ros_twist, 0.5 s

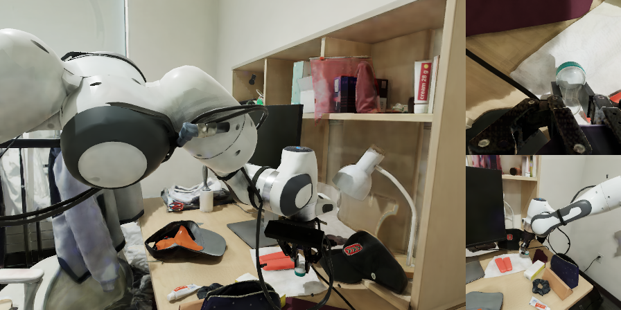R 796 -1 65, 22 9 -97, -46 89 -2, 25. Camera 234 -495 472, 54 83 -14, 84 -55 2

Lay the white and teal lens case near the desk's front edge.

twist: {linear: {x: -0.001, y: 0.000, z: -0.001}, angular: {x: 0.00, y: 0.01, z: 0.00}}
gripper: {position: 0.015}
